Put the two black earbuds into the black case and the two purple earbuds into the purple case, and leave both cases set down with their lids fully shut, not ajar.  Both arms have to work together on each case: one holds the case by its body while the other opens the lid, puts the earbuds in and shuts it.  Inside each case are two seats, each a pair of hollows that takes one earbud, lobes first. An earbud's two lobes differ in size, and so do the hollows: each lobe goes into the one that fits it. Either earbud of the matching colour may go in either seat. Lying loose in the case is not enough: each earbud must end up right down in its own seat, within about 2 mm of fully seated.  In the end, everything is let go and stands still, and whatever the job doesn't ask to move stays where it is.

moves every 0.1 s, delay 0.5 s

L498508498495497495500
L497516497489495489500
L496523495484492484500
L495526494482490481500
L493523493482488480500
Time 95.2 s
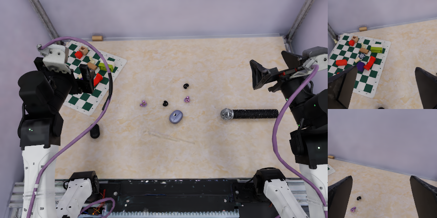C561 R564631360471481594596498530087 L428651370514518597599506484087

L492519492483486480500
L492516492484485480500
L493513491485485481500
L492513492486484481500
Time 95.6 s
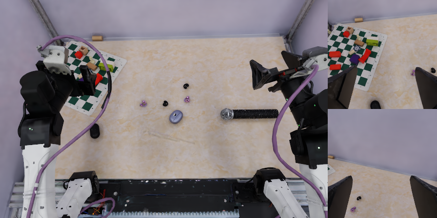C561 R564631360471481594596498530087 L428656369514527595599497486087

L492515493485483482500
L492516493485482482500
L493515493485482483500
L492514493485481483500
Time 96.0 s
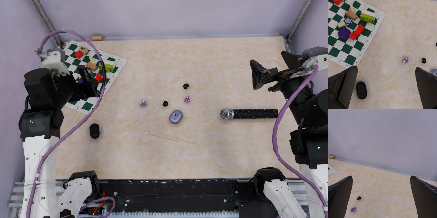C561 R564631360471481594596498530087 L427666367510544589597477500087

L492514493486480484500
L492514493486479484500
L492515493486479485500
L492516493486479486500
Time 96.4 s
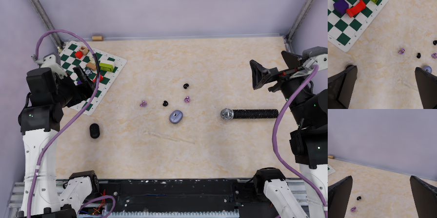C561 R564631360471481594596498530087 L426674365507558581591463519087

L492518493485478486500
L492518493485478487500
L491520492484477487500
L491521492484477488500
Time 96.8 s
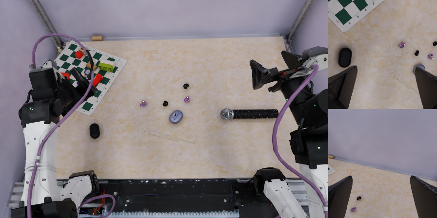C561 R564631360471481594596498530087 L424682363504570571580455540087

L492522491484476489500
L492523491484476490500
L492525490483476490500
L491527489482475491500
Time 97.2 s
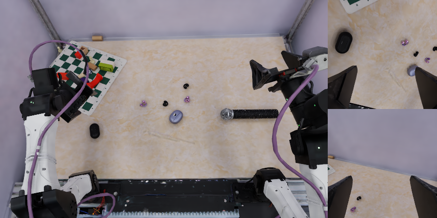C561 R564631360471481594596498530087 L423689361502580560565454560087

L492529487481475491500
L492529486481475492500
L492528486481475493500
L492528486481474494500
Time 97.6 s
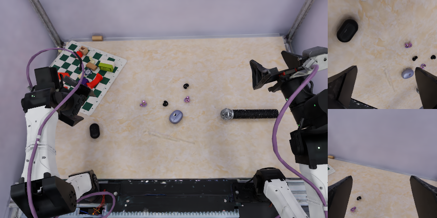C561 R564631360471481594596498530087 L422695360500588547547458578087

L492528486481474495500
L492528485480474495500
L491528484480474496500
L492528484481476497500
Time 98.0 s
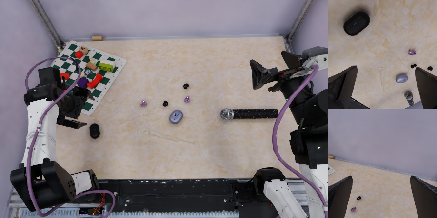C561 R564631360471481594596498530087 L420702358500594533526468591087

L493526484483479498500
L494520485486483499500
L495517487489487500500
L496514488492491501500
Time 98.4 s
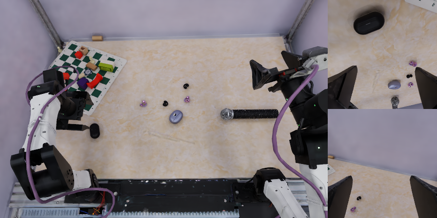C561 R564631360471481594596498530087 L419710357501598518504482598087

L496514489493494501500
L496513492495495501500
L496513494496496501500
L496512494496496501500
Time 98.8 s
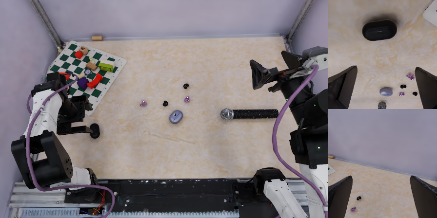C561 R564631360471481594596498530087 L418717355502600505487495599087

L496511494496497501500
L495508495496497501500
L496506494496497501500
L496504494496497501500
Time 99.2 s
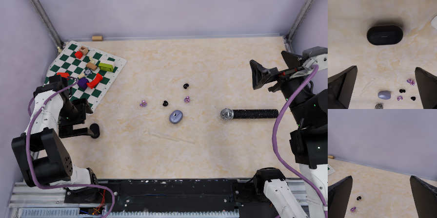C561 R564631360471481594596498530087 L418721354502600502483499598087

L496504493496497501500
L496504493496497501500
L496503492496498501500
L497503493496498501500
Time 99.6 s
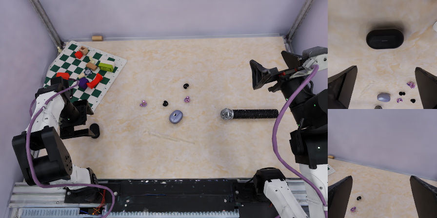C561 R564631360471481594596498530087 L418723354502600502482499598087

L498502494497499501500
L499501496
L500500496
L501500497
L501500497
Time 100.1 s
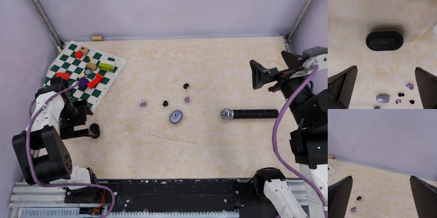C561 R564631360471481594596498530087 L417724354502600501481499598087

L501500498
hold
hold
hold
